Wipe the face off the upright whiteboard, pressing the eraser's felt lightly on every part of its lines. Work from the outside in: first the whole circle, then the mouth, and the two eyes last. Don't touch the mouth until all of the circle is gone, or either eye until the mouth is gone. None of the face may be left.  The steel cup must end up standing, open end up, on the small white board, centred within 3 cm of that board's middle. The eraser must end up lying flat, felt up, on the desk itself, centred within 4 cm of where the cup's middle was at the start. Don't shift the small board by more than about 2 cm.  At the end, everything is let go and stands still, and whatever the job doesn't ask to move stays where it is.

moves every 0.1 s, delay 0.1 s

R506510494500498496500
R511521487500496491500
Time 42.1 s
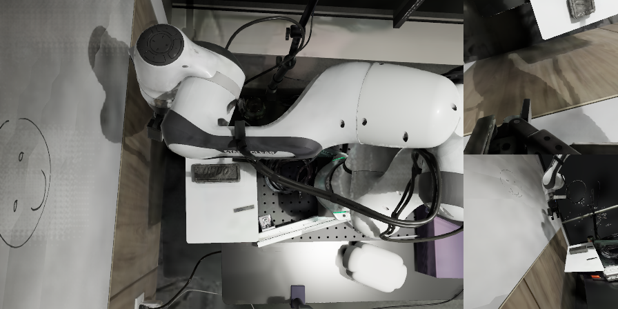C583 R463748306489599492471489405089e581653276

R522540476500491484500
R530554468501488478500
R537565462501485473500
R540571460502483470500
R541573461502483469500
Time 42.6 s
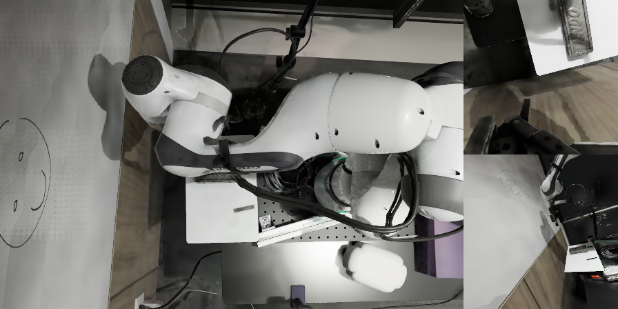C583 R470761297507599491478493403089e575653276

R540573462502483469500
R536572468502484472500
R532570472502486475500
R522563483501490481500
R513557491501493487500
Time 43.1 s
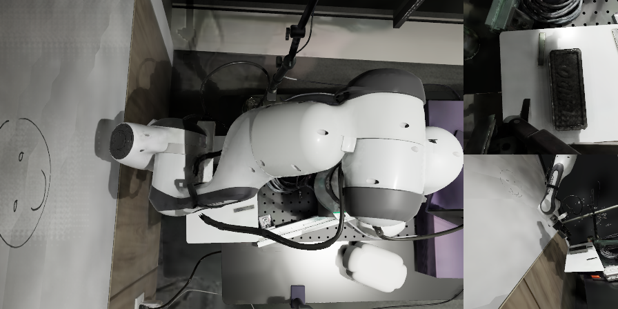C583 R486791280545589497498498400089e551657274

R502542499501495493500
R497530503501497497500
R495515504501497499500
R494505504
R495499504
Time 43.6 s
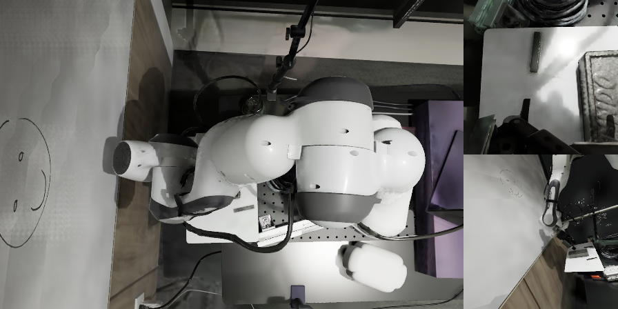C583 R490806278554584499501498400089e537663273

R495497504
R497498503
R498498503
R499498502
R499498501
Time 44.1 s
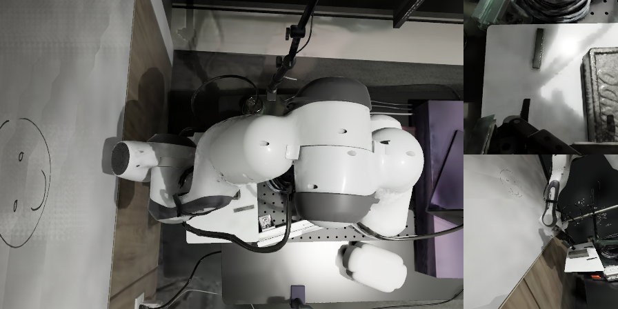C583 R489806278553585500502499400089e537663273

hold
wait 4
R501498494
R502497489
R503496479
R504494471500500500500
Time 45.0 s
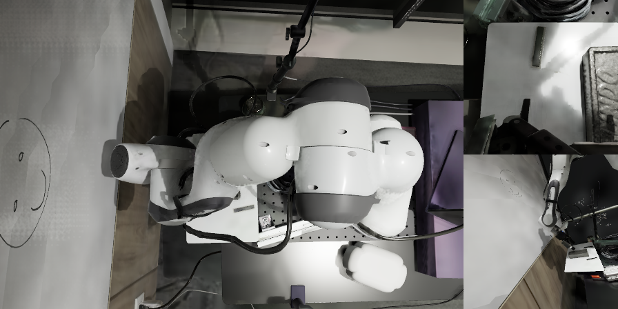C583 R488806277553585501504499400089e537663273

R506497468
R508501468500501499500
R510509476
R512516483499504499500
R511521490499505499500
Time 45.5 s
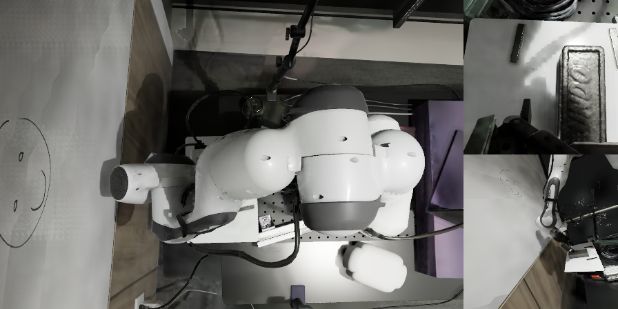C583 R488806269553585505509500400089e537663270

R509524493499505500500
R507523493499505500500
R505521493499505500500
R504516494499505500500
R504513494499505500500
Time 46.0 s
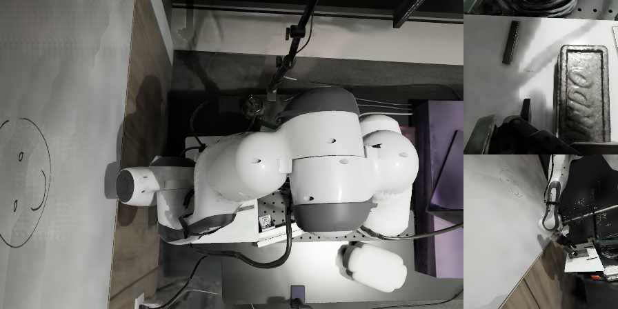C583 R490812268553585505509500400089e534665270

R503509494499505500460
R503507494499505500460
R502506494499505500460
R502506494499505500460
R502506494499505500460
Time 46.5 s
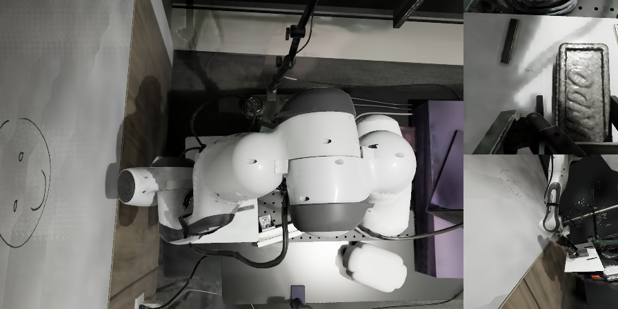C583 R491813268553584504508500400061e533665270

R502506495500504500460
R502505497500503500460
R502505497500502500460
R502505498500501500460
R502505498
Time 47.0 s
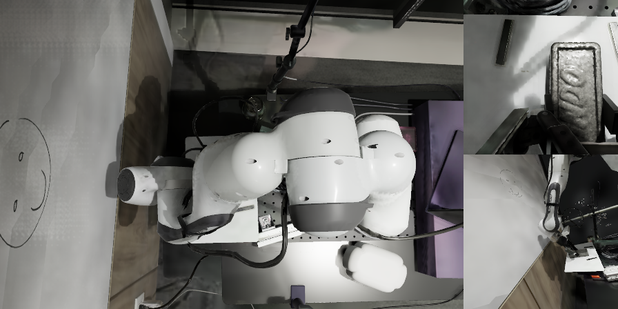C583 R491813267553585503506500400050e533665270

R502505498
R502505498
R502505498
R502498498
R502490498
R501474497500501503490
R500457496500501505490
R499433495500500509490
R499413493500500513490
R500398490500500516490
R503391488501500519490
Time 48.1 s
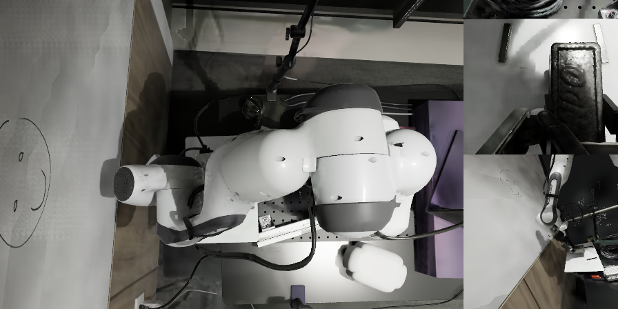C583 R487800265546589501503499400050e545660270

R504390486501500520490
R504393485501500521490
R503397483501500521490
R501400482501500520490
R500403482501500520490
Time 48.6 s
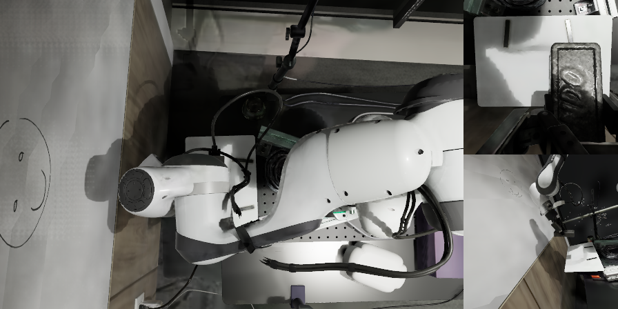C583 R482763259521598501502500400050e578653272

R498403482501501520490
R495402482501501519490
R494401481501501519490
R493401481501501519490
R492402481502501519490
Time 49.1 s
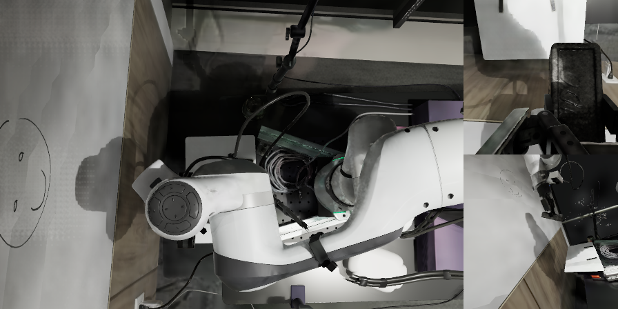C583 R477729251493600500501500400050e600656273

R492403482502501518490
R492403482503501518490
R491404484503501518490
R490404485504501518490
R489404487504502518490
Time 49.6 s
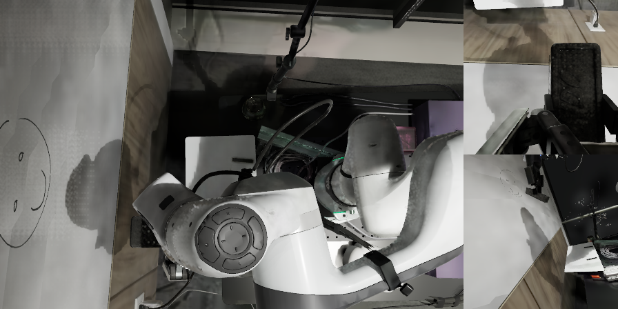C583 R472695241466594497500497400050e608659273

R488404489505502519490
R486403489505503519490
R484403490506503520490
R481403489506504520490
R479404489505504520490
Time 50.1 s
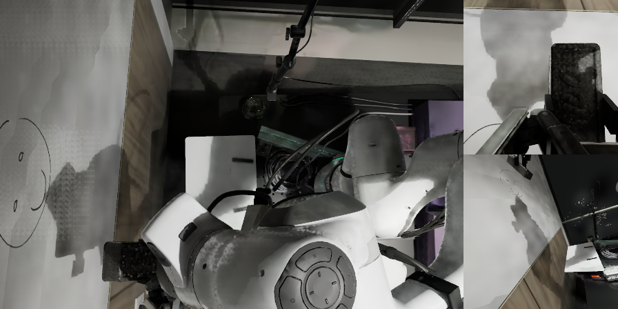C583 R468661233444583497500496400050e608659271

R478410490505504519490
R478415491505504517490
R481433496505504513490
R484448499504503510490
R488466504504503506490
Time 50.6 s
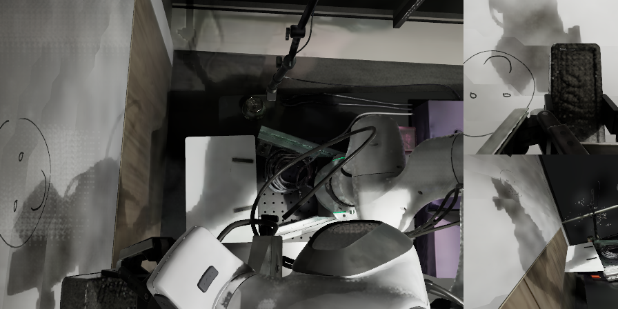C583 R463633226427568499498497400050e603657267

R491478507504503504490
R494486509504503502490
R496489509504503502490
R497490509505503502490
R498490509505503502490
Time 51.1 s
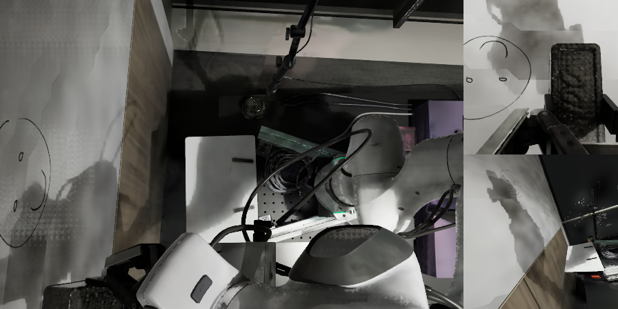C583 R461629225425566499498496400050e600656267

R499492508504503501490
R500496505
R501499504
R502501502
R502502501
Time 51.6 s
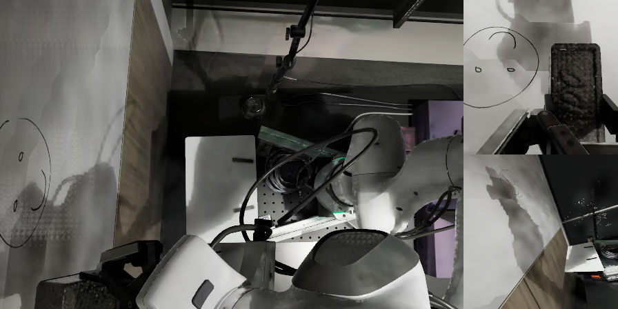C583 R460626227424564503496500400050e599656266

R502502500
hold
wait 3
R498512509500499499490
R496524518500499498490
R493545533500499495490
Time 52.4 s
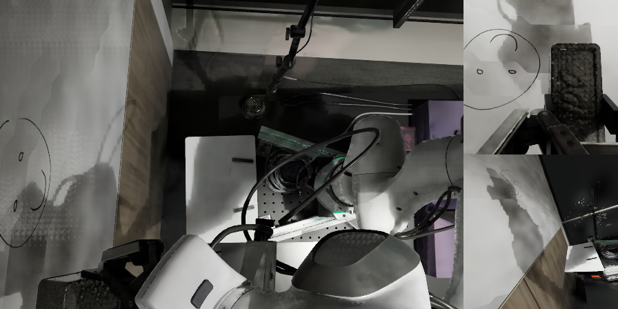C583 R461626227424565504495500400050e598656265

R491561544499498494490
R491572550499497494490
R493579551498496494490
R495581550497496494490
R497582549496495495490
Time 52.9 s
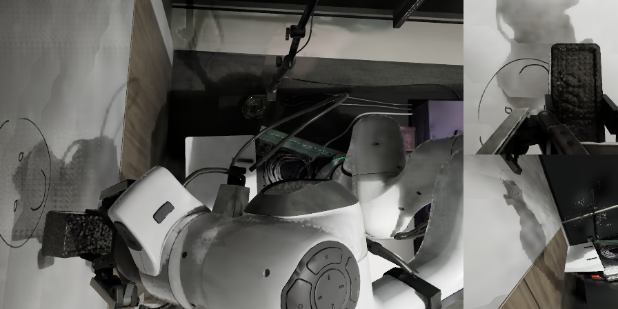C583 R454648246432573508492503400050e602657268

R497581548496495495490
R497580547496495495490
R494576543496495495490
R492571539496495496490
R484554526496495498490
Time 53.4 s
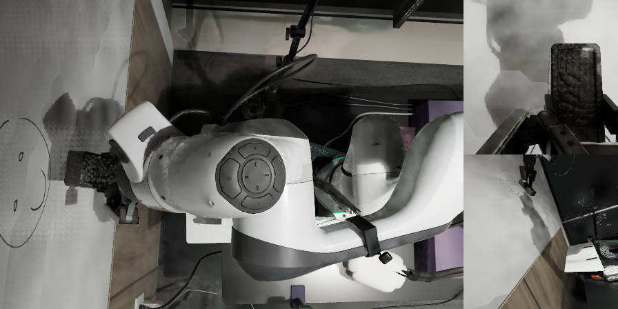C583 R450676267440579507492503400050e605658272

R477538516496495499490
R475521504496495501490
R476510497497496502490
R483503494497496502490
R489499493497496502490
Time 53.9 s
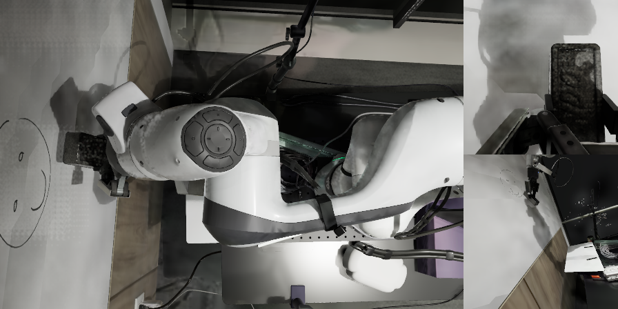C583 R444689275442581506493503400050e600656273

R494497493497496502490
R496497493497497502490
R497498493497497502490
R497498493497497502490
R497499495497497502490
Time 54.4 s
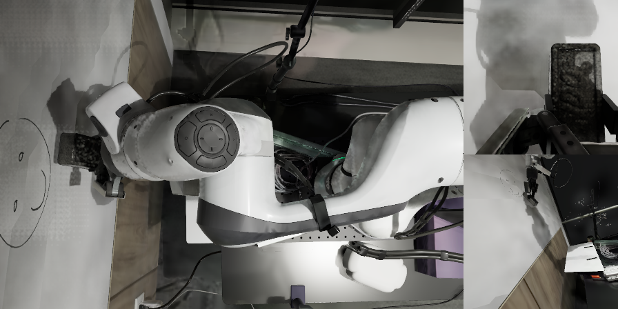C583 R442688274442581505494502400050e599656273

R498500497498498501490
hold
hold
hold
hold
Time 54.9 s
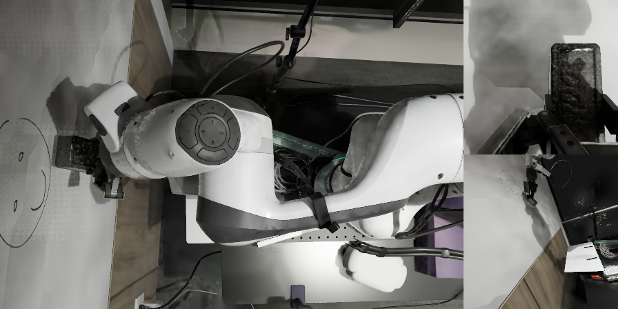C583 R442688273441581503496500400050e599656274

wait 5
R496502501
R491502501
R487505501
R484507501
R482508502
R481507502
R478504502
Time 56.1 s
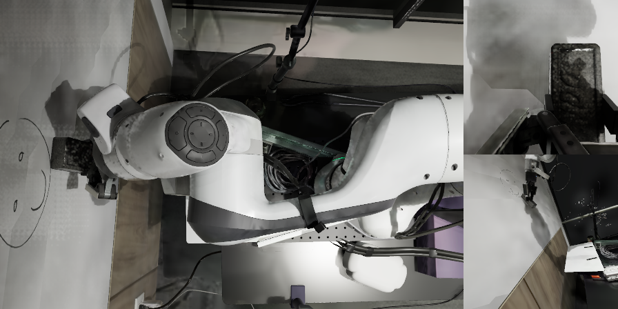C583 R438691273441581502496500400050e595655274

R474502501
R477501498
R480500496
R483499491
R486499486
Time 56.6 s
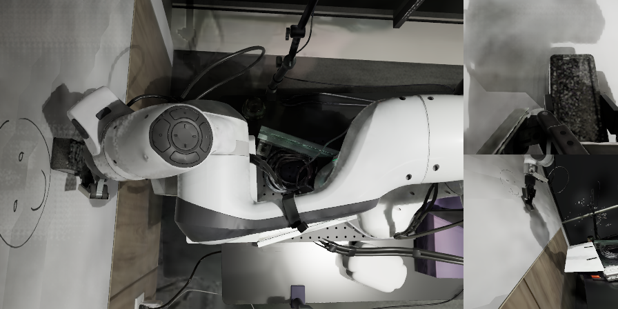C583 R434694273442581502496500400050e591654274

R488498480
R489497476
R490496474
R490495472
R490495473
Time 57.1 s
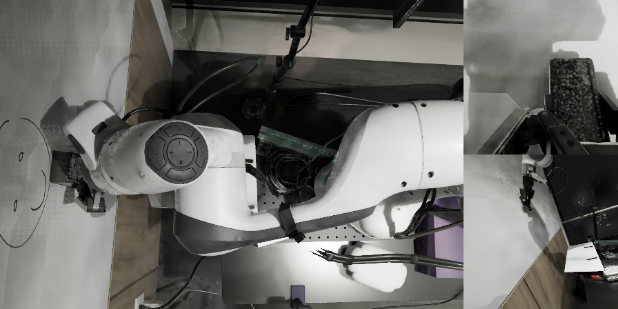C583 R433695267441581501497500400050e590654273

R490494473
R491494475
R491494475
R491494476
R491493477502502501490
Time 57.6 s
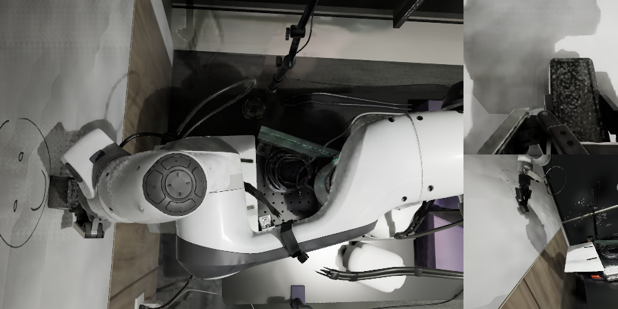C583 R432695257441581500498498400050e589654272

R491491477502502500490
R491489478502502500490
R491485478502502500490
R491482479503503500490
R491478480503503500490
